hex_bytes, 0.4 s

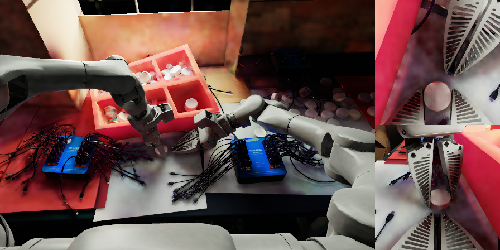R -57 777 544, -81 58 -5, -7 0 100, 9. L -117 778 544, 17 98 9, 46 0 -89, 48. Camera 801, -2 76 65, 100 2 0

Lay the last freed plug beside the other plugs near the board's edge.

8356EA76A8777D279FFFF90C82854288E897669B07
